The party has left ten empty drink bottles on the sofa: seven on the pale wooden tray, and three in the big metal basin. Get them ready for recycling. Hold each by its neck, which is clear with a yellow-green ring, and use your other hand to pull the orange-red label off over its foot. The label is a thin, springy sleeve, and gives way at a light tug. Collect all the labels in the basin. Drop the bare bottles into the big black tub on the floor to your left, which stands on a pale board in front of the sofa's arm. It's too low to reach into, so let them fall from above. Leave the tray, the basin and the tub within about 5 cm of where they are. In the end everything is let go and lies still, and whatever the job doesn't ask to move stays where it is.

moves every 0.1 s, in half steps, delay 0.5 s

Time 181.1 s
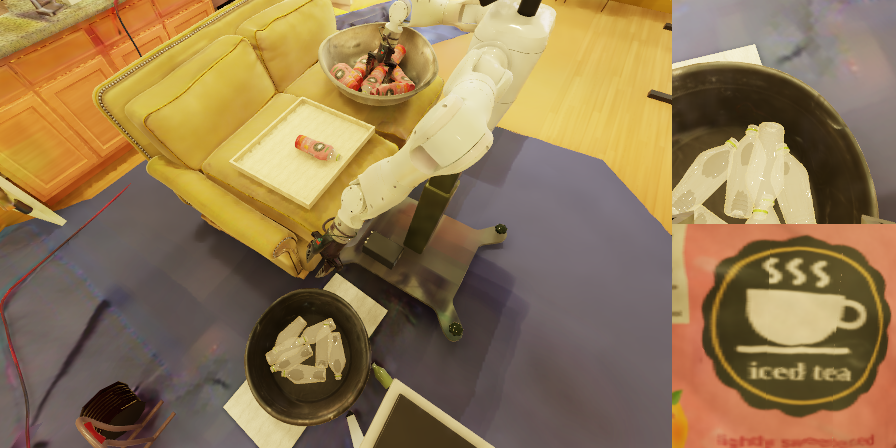C560 R544730595473595487411481542078e630644562 L476728342448580471448497585055e550597350

R490456483497498507481 L510492525502514499500
R489462474497498507490 L511492526502514499500
R485454459495496511490e523478505 L512488533502520499500
R481442452497494512490e526474506 L514486539500522497500
R490466473499496506490 L510494525500512497500
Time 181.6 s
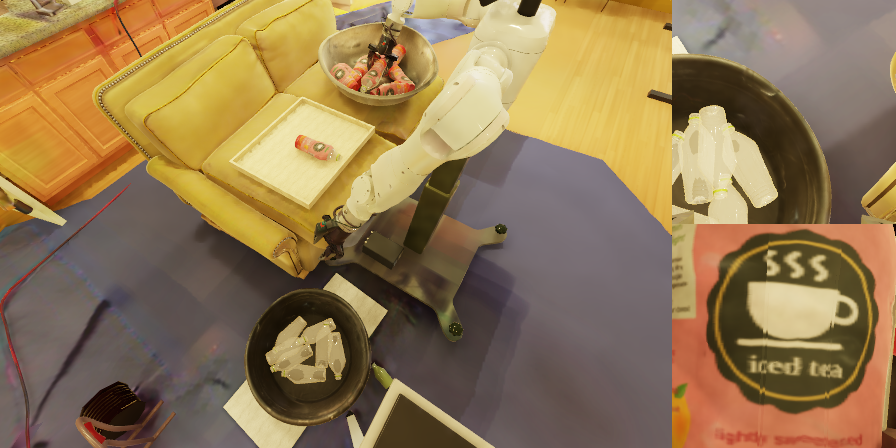C560 R543716590468593482412478541065e635640564 L480722356444582489474496596055e553589351

R486470463497496507490 L511490532502516499500
R483464453496496508490 L514484544503526498500
R482466458497496510490 L515488538502522496500
R482472458499496508490 L514486539502524499500
R484472450497496507490 L517480554502530499500
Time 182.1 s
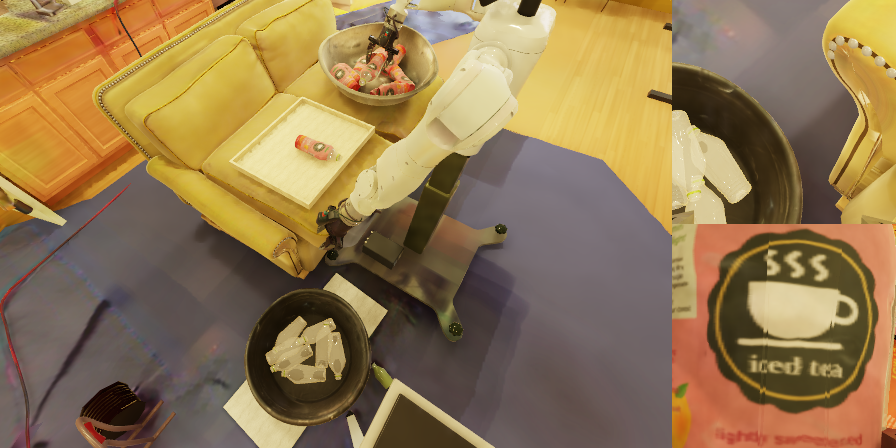C560 R539706582462590479412472539065e640636565 L482719363444583497487495599055e555584353

R477466438499494508490 L519476560502532499500e501470519
R477470440499494508490 L518476563502534499500e500472520
R476472436499494508490 L517476562502534499500
R477476438499494508490 L518476559503534498500
R477478433500492507490 L518476559502534499500
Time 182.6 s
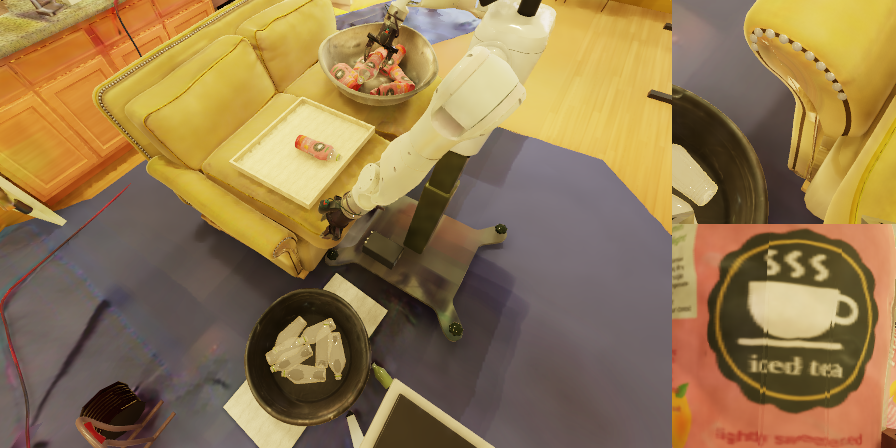C560 R535698571457587475413468537065e642635565 L484715374446583511510493599055e556579355

R478480435499494506490 L518476559502534499500
R474480433500494507490 L518476563503534500500
R475482434502494506490 L516476560503534500500
R475486431502492506490 L519476560503534500500
R475488431502492506490 L518474559501534502500
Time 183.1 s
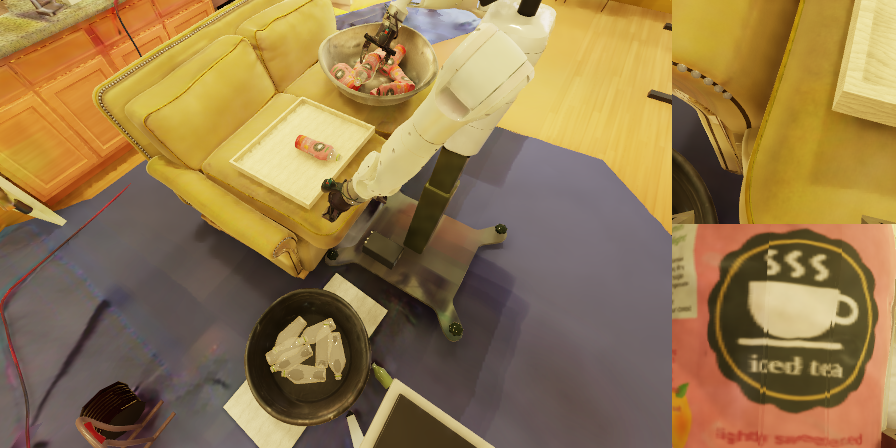C560 R530692556453584473413463533065e642635565 L488708389452583528539491592055e558574358

R475490434504492505490 L518476559501532502500
R474490433504492505490 L517476562503532500500
R475494431504494505490 L519476560503534500500
R477496430504494505490 L516476560501534502500
R477498430505492504490 L514476557501534502500
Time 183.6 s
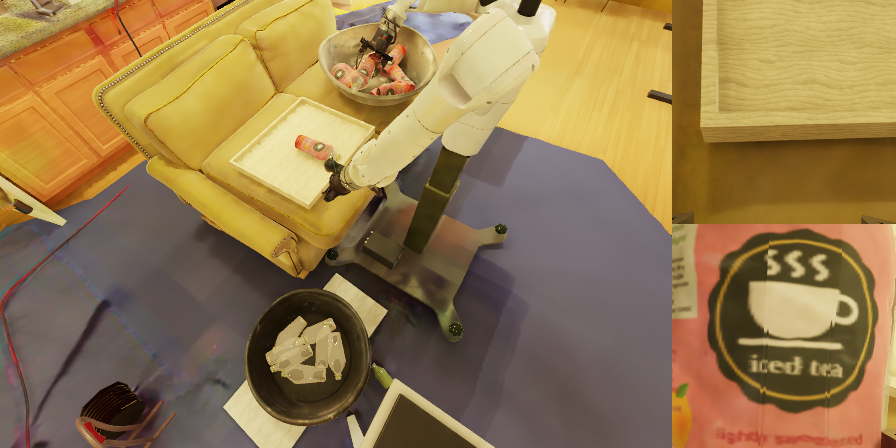C560 R524689540451582471414459529065e638638564 L492701404463582543565490575055e558571360

R475500431505492504490e453526487 L515474558501534502500
R477502430504492502490e452528485 L515476558502532503500
R479504429506492501490 L517478562502532503500
R478508432506492501490 L517480562501534502500
R478508432506492501490 L516478563502534503500
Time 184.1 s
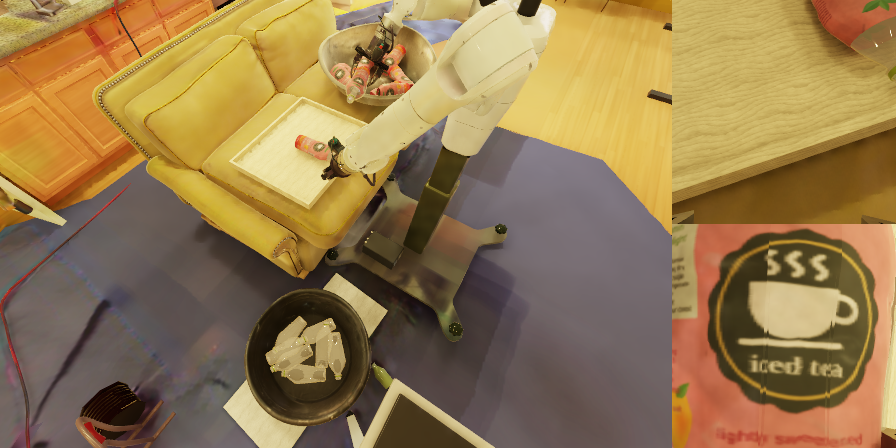C560 R518688524450582472414455522065e630642563 L496695419477581554585490552055e558570362

R479512434508492501490 L514478561502532503500
R478512439508494501490 L516482557504530502500
R488510459504496499490 L510488537503520500500
R491508470504496499490 L507494530501516502500
R489510474 L507498530501516502500
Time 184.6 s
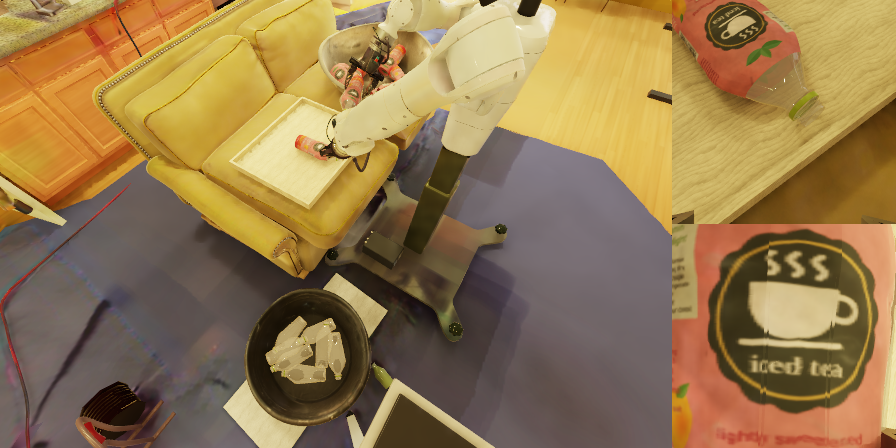C560 R512689507451583473413453515065e618646560 L500689434492580560596491525055e555571362

R492510469504496499490 L511498532501516502500
R492508479 L508498524501512502500
R492504481503498500490 L507498520500510500500
R494506485 L505502514500508500500
R495506486503498500490 L504504512500506500500
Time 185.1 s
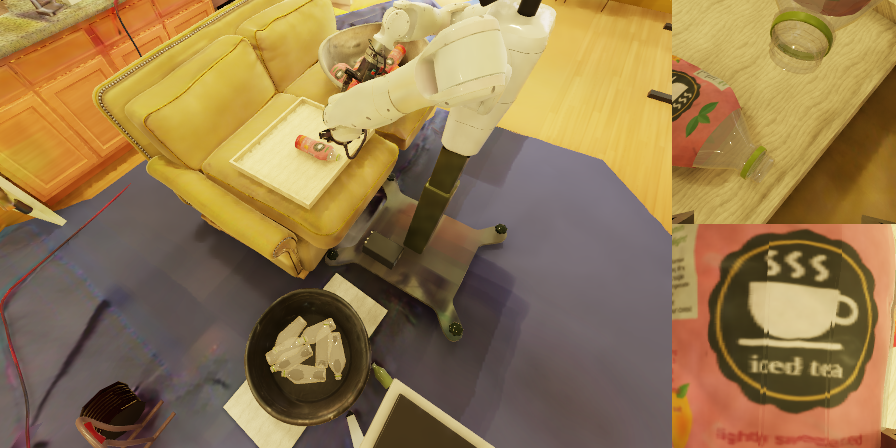C560 R508692496451584475413452509065e609648556 L503686445502579562600492506055e550574362

R495506489 L504506509502506499500
R493504487 L504506509
R495504489502498499490 L503504510501504502500
R495502494 L502502506
L502502503e498510494
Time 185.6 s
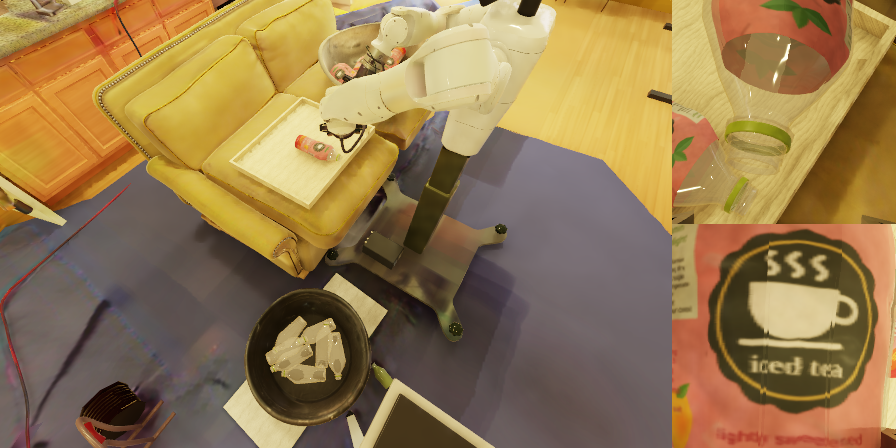C560 R507694492452585477413452505065e604648554 L504685449506579561600493498055e547576362

L504504502e498510494
L504502502
hold
hold
hold
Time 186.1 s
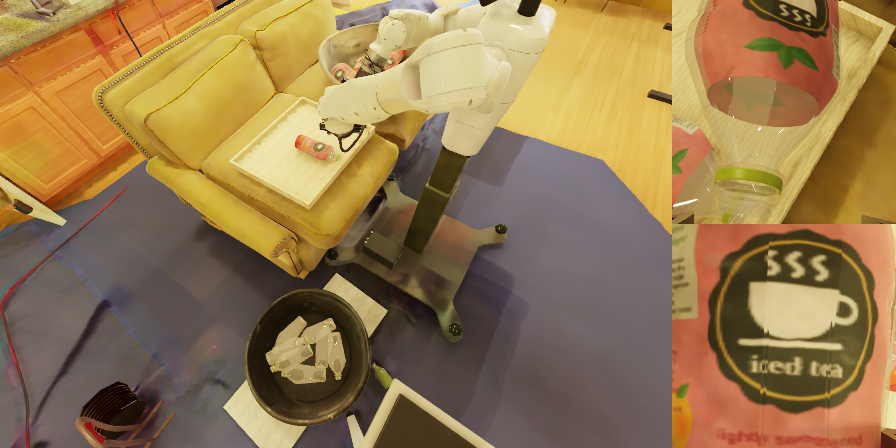C560 R506695490453585477412452504065e602648553 L504686450508578562600494495055e546578362

hold
hold
hold
L483512507501504502500
L467524512501508504500
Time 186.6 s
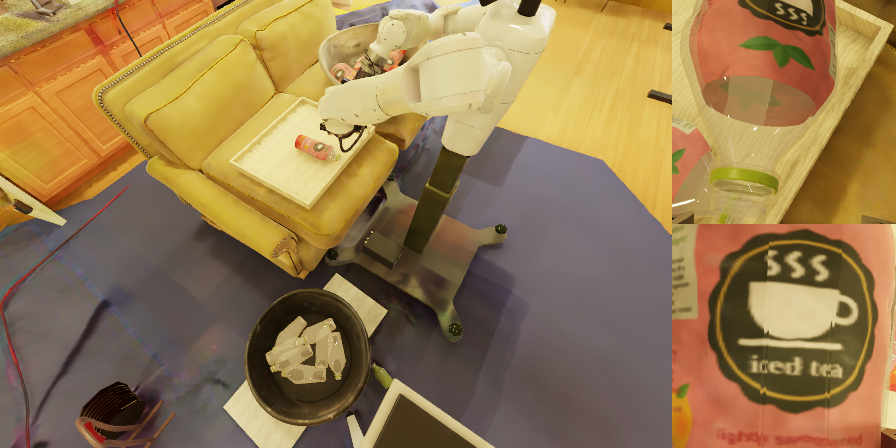C560 R506695490453585477412452504065e602648553 L505686451508578562600494495055e544580361

L473534527500510507500
L489540540501510509500
L502534540502508506500
L504524529
L501512514500502503490
L498504504498502501490
L500500500500500500481
L499500498500500500481
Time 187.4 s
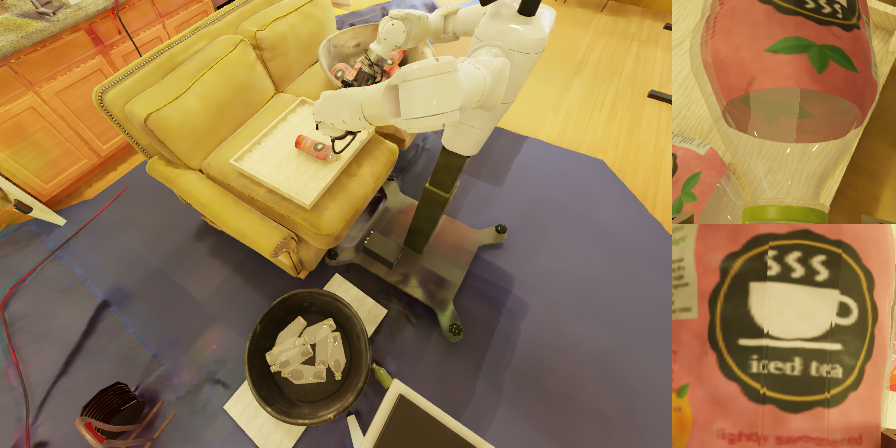C560 R506695490453585477412452504065e602648553 L501694458509578562599500487055e538588362

L499502498500500500481
L500500500500500500481
L500500500500500500481
L500500500500500500482
L500500500500500500490
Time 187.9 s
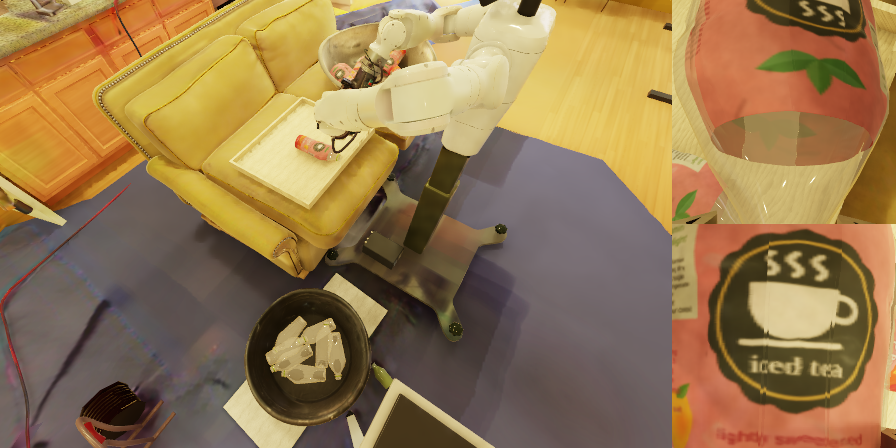C560 R506695490453585477412452504065e602648553 L501696459508578562599501486036e536590363

L500500500500500500490
R502498506 L497500485500500500490
R503498510 L495500472
R504498522 L486502446
R505502538 L480508424
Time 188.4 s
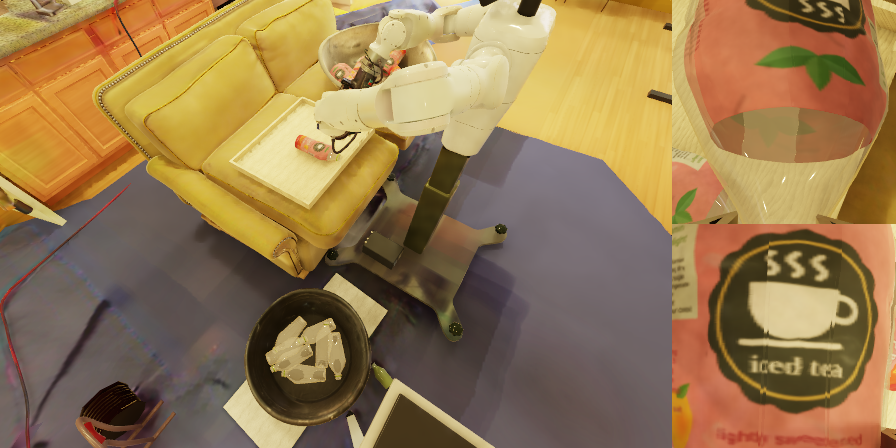C560 R506695490453585477412452504065e602648553 L501696459508578562599501486027e536590363

R502506548504506499490 L473516421493496500490
R502506548502506499490 L470514421493494500490
R504500536 L474508420497496502490
R503500532e515486514 L476506429495496504490
R505500524502502499481e514486512 L479504434
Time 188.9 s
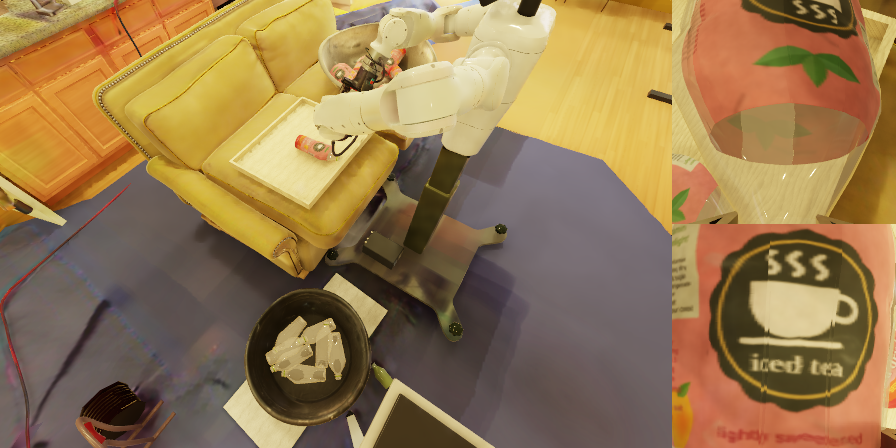C560 R507693489453584475413451502065e603648554 L502694453511576564599500483027e539588361

R507500527503502500481 L480502431e513496493
R508500524500502500481 L483504436
R510494537499504498481 L486508439498488501490
R513488549497506500481 L491510435498478501490
R519484560498510501481 L492516424496468501490
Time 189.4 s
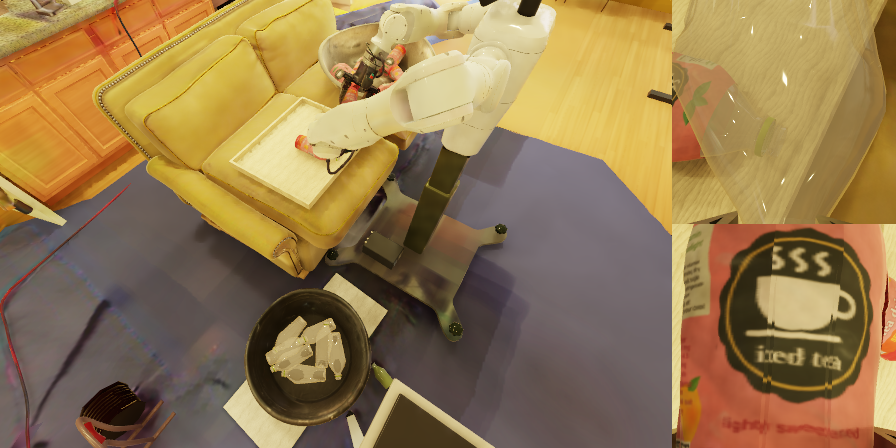C560 R507693498452585477413452504057e608646557 L497696437509578562599501485027e543584360

R522484558497512502481 L499520427496462501490
R522484555496512501490 L503522429496460501490
R524486557497512500490 L506524429496460501490
R524486557497512500490 L504524430497460500490
R525490559497510500490 L504524430497460500490
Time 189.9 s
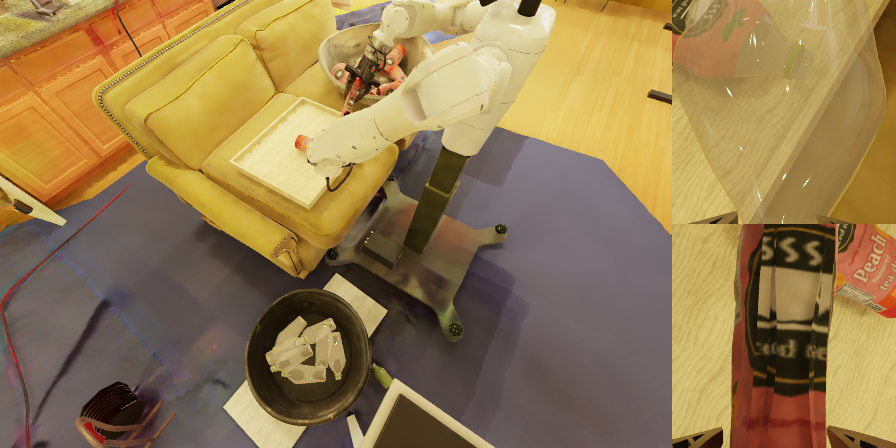C560 R510691508451585478413452508034e614644560 L493698420499579561600502500027e547581359

R525492559497512500490 L501524430497460500490
R525492559497512500490 L503524432497462500490
R524494557497512500490 L503524432497462500490
R523496560497512500490 L500524431497460500490
R526502560497512500490 L500524431497460500490
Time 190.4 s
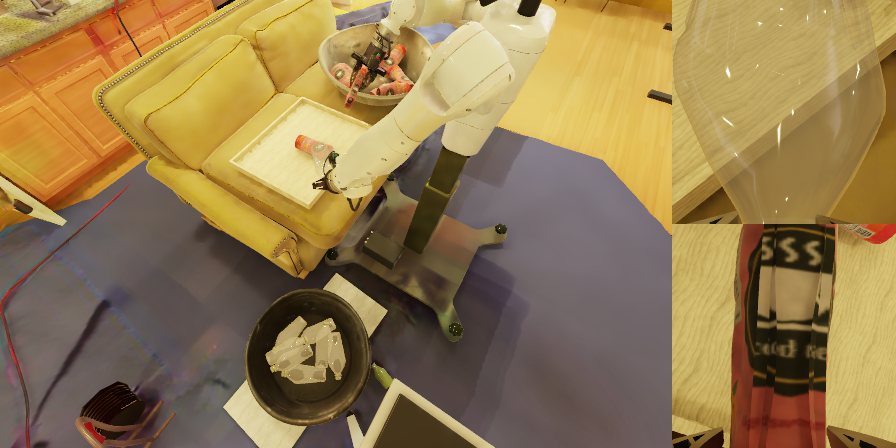C560 R516688522450584481414452518034e626641563 L492703403476580554594504535027e552575360

R526502563499512498490 L501526433498460501490
R524506561499512498490e535496497 L502526434500460500490
R524506561499514498490e535496497 L502528434499460498490
R526512560498514497490 L499526434499462498490
R525512559499512498490 L501526436499462498490
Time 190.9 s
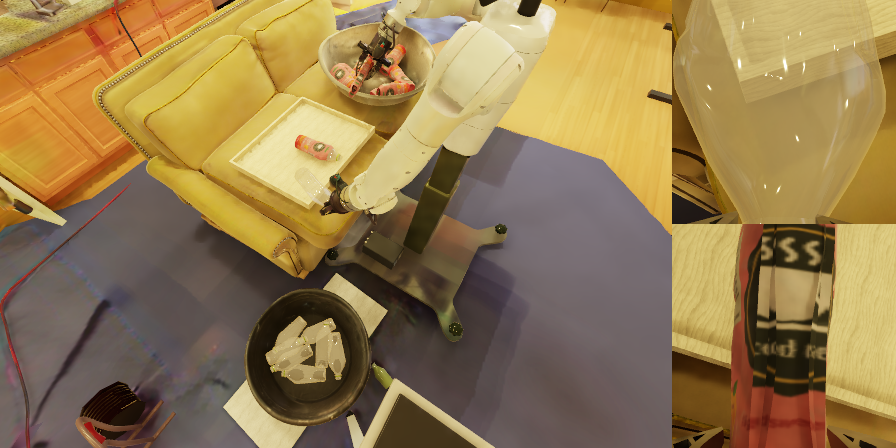C560 R522687535448584483416453527034e635638565 L491709387460581542578505563027e554574360

R526518560499512498490 L498526432499460498490
R526520560498512497490 L497528431499460498490
R523524560499512496490 L497528431500462500490
R522524558500512497490 L497526431500462500490
R524530554500512497490 L497526431499460498490
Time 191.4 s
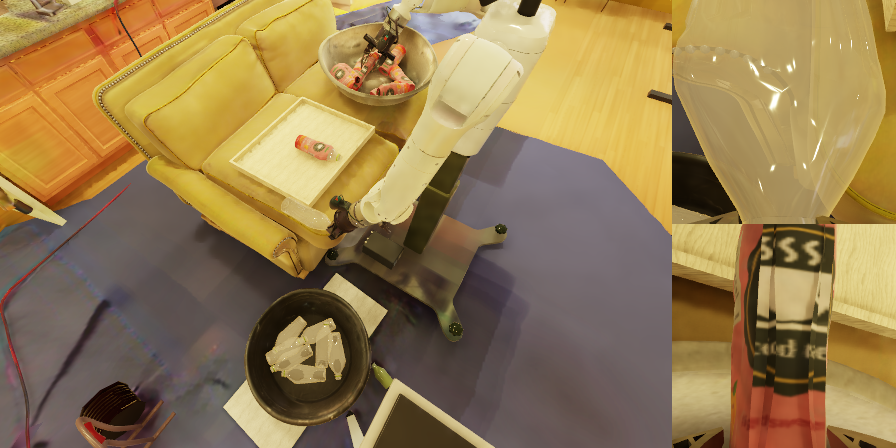C560 R528688550448584487418455536034e644635564 L491715370448582525551506586027e554577357

R524532554499514496490 L495526432500460497490
R522536551499512496490 L494528433502462499490
R521540549499512496490 L494526430500462500490
R521546546499512496490 L495526432499460498490
R520548542499512496490 L494526433500460497490
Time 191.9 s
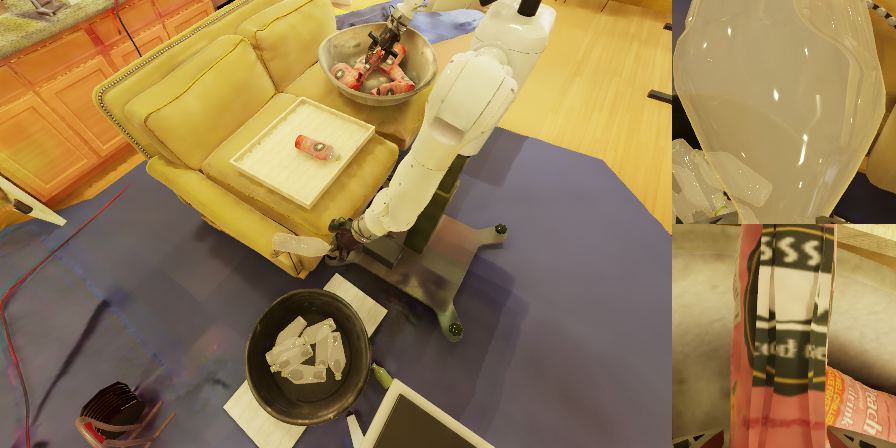C560 R533694564449585492421457544034e650632564 L490722353443582505517506598027e553583354

R518552539501512494490 L489526434502462499490
R516554536501512494490e496524495 L488524432500462500490
R511536519499508496490e496520495 L494514457500478500490
R508532514499506498490 L494512465500482500490
R504532516500506497490 L495516459502476499490
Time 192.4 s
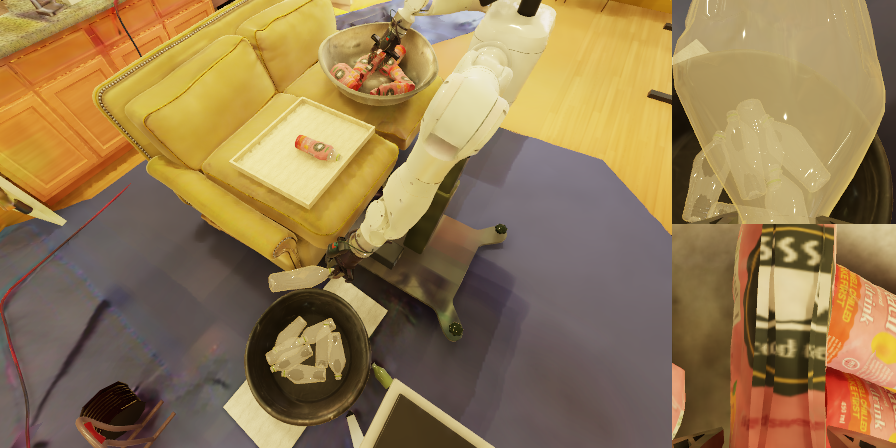C560 R538704577451587497425460553034e652633563 L489730334447583484478505597027e552590351

R509540516499508496490 L494518457502476499490
R506524508 L491508474500486500490
R504520505 L493506480500490500490
R502520503502504499490 L494508482501488502490
R504524502 L495506479500488500490
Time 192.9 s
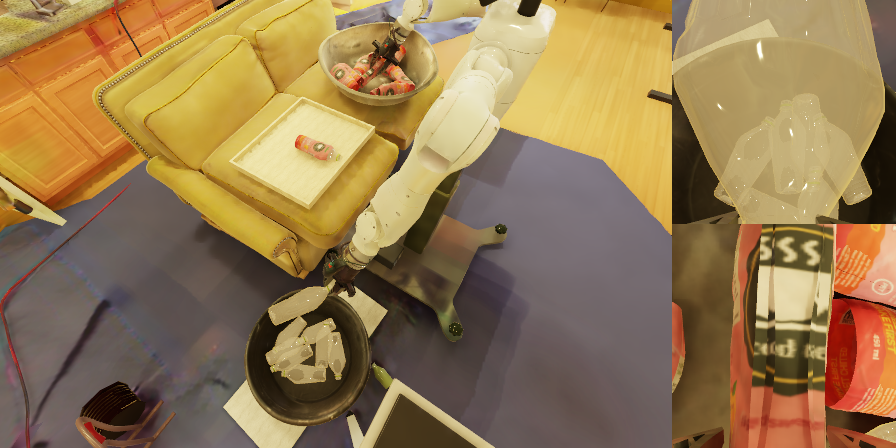C560 R541714583454589501428462558034e651636562 L488735322454584472454504589027e551596350

R504518502500502497490 L496506481500490500490
R502516503 L496504484500490500490
R502514503500504497490 L497506485500492500490
R502514503 L495504486500492500490
R501514502 L497504485500492500490
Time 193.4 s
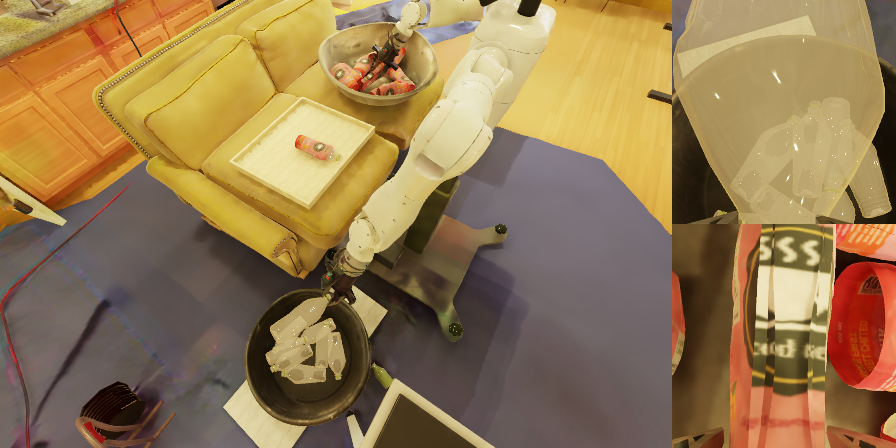C560 R541719584455589502429462560034e650638562 L487737317457584468445503583027e550600349

R501510502 L497502492
R503506500
hold
hold
hold
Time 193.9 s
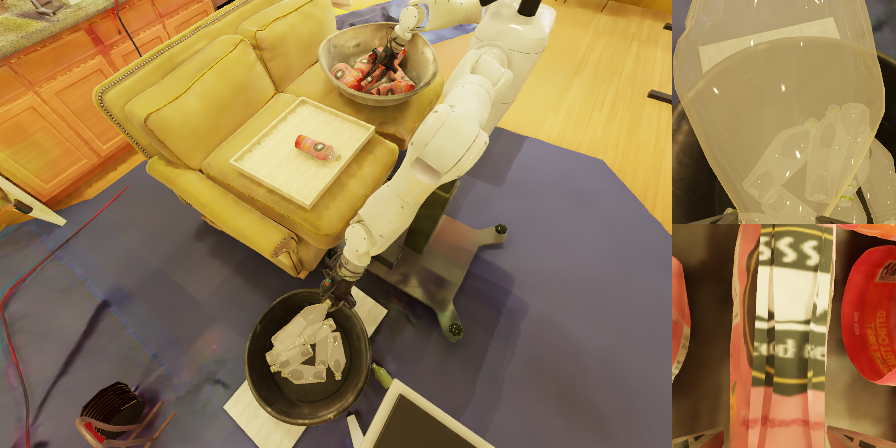C560 R541722584456590503430463561034e649640562 L487738313460584465438504579027e549602349

R501504502500502500540 L498500501500500500529
R501508502500502500540 L500500500500500500529
R501506502500500500540 L500500500500500500521
R499502498500500500521
R502474503503502493508
R503448508505504489500
